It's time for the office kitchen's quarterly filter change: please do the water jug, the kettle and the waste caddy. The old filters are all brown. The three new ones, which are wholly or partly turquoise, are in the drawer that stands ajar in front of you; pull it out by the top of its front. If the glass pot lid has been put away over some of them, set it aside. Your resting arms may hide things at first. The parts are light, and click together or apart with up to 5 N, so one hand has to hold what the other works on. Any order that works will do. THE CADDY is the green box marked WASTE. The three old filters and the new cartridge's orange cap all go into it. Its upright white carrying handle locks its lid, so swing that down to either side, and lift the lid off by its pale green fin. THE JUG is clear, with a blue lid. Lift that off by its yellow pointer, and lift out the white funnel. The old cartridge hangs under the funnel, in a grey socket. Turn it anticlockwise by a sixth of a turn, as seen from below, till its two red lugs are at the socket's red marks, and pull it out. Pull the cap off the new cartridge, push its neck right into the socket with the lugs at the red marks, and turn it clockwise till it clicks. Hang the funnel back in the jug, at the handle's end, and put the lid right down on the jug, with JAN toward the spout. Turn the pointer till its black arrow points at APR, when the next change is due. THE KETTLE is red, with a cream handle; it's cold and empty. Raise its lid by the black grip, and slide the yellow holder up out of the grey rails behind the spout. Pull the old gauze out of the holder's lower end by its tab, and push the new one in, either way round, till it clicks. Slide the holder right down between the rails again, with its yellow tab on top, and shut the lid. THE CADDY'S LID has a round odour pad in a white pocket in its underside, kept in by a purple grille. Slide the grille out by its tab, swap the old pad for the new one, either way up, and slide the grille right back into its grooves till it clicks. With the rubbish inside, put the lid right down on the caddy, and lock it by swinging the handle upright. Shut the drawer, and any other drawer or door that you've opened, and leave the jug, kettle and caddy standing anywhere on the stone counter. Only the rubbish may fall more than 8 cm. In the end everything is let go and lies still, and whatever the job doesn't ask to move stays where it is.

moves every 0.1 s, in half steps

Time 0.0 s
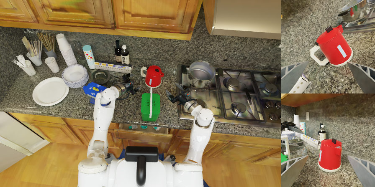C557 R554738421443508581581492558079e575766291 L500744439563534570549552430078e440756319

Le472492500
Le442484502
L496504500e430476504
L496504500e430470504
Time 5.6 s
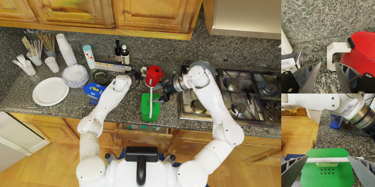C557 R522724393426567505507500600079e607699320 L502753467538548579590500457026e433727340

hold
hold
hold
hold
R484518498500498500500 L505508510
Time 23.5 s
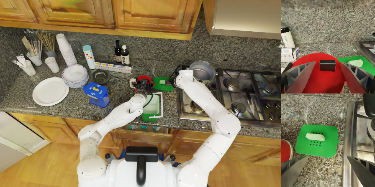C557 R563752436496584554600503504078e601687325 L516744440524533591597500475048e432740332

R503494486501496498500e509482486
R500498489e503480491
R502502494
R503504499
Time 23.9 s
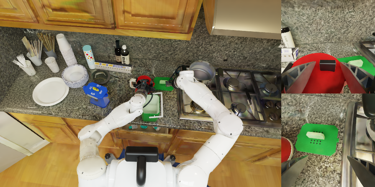C557 R563751435495584554600502505078e602684324 L516744440524533591597500475048e432740332

hold
hold
hold
L500502500500500500460
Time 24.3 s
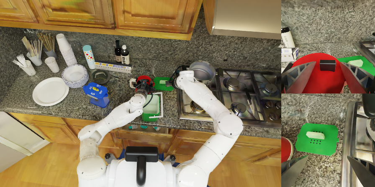C557 R563751435495584554600502505078e602684324 L515744440523533591597500475042e432740332

L500502500500500500460
L503502499500500500465
L501502498499500502474
L501502498500500500474
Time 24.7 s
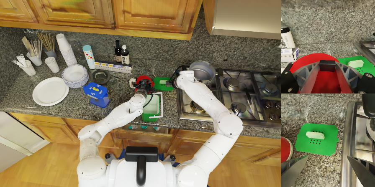C557 R563752435495584554600502505078e602684324 L515744440523533591597500475027e432740332

L503502499500500500474
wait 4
L500490500495500485490
L497480501492500469490
L494474500490502462490
L491476501490502462490
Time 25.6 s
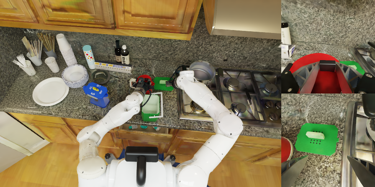C557 R563752435495584554600502505078e602684324 L515740440530533590595479475027e430741330

L489476502490500462490
L487476501490500464490
L484478503490500464490
L483478505490500462490
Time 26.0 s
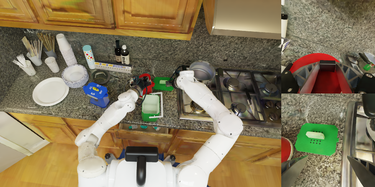C557 R563752435495584554600502505078e602684324 L513736440539530587586454477027e428744327

L482480504490498462490
L479480505490498462490
L477482504492500465490
L476484506492500465490
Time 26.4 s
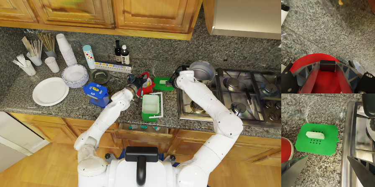C557 R563752435495584554600502505078e602684324 L510732441547524585570431481027e426747323

L471486509490498464490
L471486509490498464490
L469488508490498464490
L469490510490498462490
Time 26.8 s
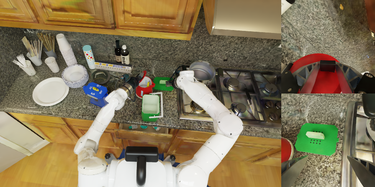C557 R563752435495584554600502505078e602684324 L506729442553517583549414486027e426750319

L468492512490498464490
L466494511490496464490
L466494511490496464490
L466496511492498465490
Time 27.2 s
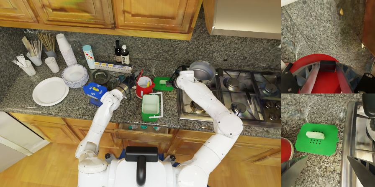C557 R563752435495584554600502505078e602684324 L501728443556508582525403493027e427754316

L466498511492498465490
L466500511490498464490
L469502510491498467490
L473504509493498474490
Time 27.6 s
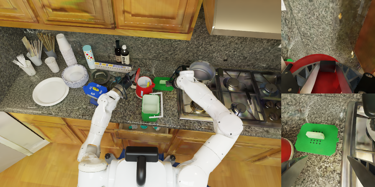C557 R563752435495584554600502505078e602684324 L496727444557499582500400499027e430757312

L476504508493498478490
L478504507495498479490
L478504507494498481490
L480506508494498481490
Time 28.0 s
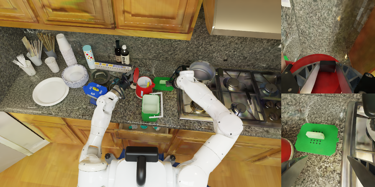C557 R563752435495584554600502505078e602684324 L493728445557494582485401503027e432759311

L483504506495498485490
L488502504496498492490
L492500504
L492500504
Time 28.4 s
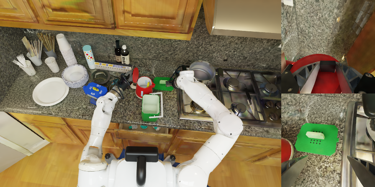C557 R563752435495584554600502505078e602684324 L492728445556492582479402505027e433760310

L492500504
L492500504
L494500504
L495500502
L495500502
L495500502
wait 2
R472488496500506500460 L497500501500498500514
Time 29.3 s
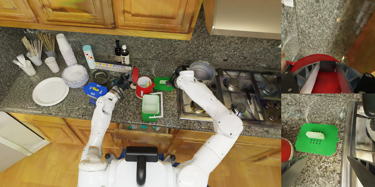C557 R562751435496584554600502504071e601684324 L491729446556492583480402505027e433760310

R444478490498510499460 L497500501500498500514
R451482493501504498460 L500498500500500500511
R457480495501506498473 L490492475
R451480493498510499485 L473494452
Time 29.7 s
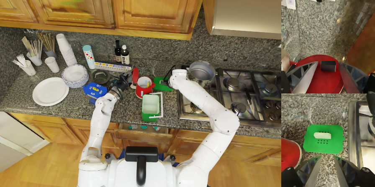C557 R553748433500585553600501498021e597681327 L489729443555493583480402505039e431760307

R433474492498508499495 L468502437505502510500
R445474493498510499500 L470502431508504520500
R463482495500506500500 L480500450506504517500
R463482497500506500500 L487498448507506522500
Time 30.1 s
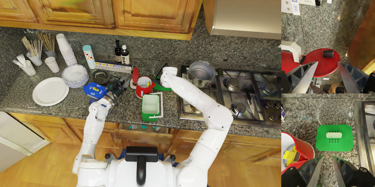C557 R542744431503585552600501492018e589678331 L484730432558497581492400502039e422761298

R455480494498508499500 L494494436510508531500
R443476494498508499500 L496488430512506536500
R449476494498510499500e460502522 L502490430510506536500
R453480494500508500500e463506519 L507488430510508536500
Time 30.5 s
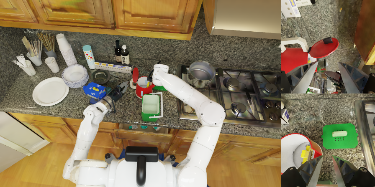C557 R532739430507586551599500486018e581676335 L483729418562506578517402495039e413757291

R450482492499506502500 L506488432512510536500
R457486495497508501500 L507492434513512535500
R456484497498508499500 L508498439514512533500
R461492501498508499500 L507506441514514533500
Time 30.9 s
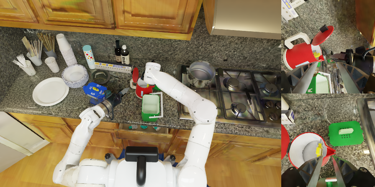C557 R523737429509587549598500481018e573675338 L484728406565515574540410484039e404751286

R463498503500506500500 L506512443514516533500e458462470
R466500505500506500500 L503520446512518530500
R465504502498508499500 L502528448513522528500
R479510505497506501500e472520513 L500532453514522526500
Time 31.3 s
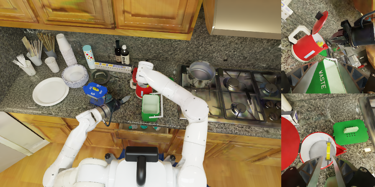C557 R516737430512587548597500477018e565675340 L485732395571523566555423468039e397745280

R495518509e490524509 L499536457513522524500
R505522510 L498540459513526524500
R502522511 L497544463513526524500e468454488
R500522511 L495546468511526521500e462442494
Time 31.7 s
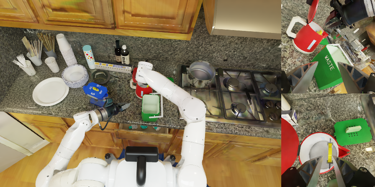C557 R515740432511587548597501476018e563679341 L484740387578530555559437450039e392738277

R501522509 L496554464511528523500
R502514505 L495558466509528522500
R501506503 L497554467510530521500e470440517
L496552471510530521500e470434523
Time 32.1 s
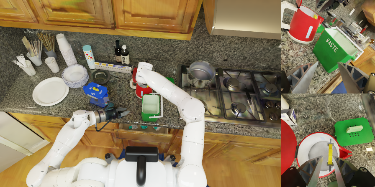C557 R516743433512587547597500476018e563680342 L483751381583538541556450433039e387728279

L492554469511530523500
L491548471511528523500
L493544472513528524500
L493538474513528522500
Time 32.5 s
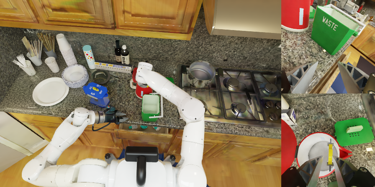C557 R516743433512587547597500476018e563680342 L481761374582550527548466419039e384721284

L493534472513526522500
L491530473514524524500
L491528471514526524500
L491524473514524524500
